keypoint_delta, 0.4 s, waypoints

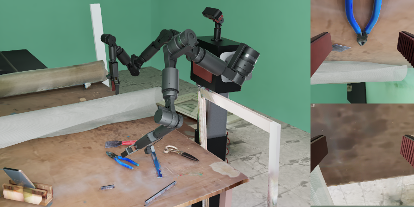R -267 734 2218, 3 100 3, -36 -1 93, 86. L -122 771 1448, -58 65 49, -65 -1 -76, 80. Camera 842, 0 34 94, 100 0 0

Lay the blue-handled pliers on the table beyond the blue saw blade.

R501502499501500500501500500 L503489497504502502497500496
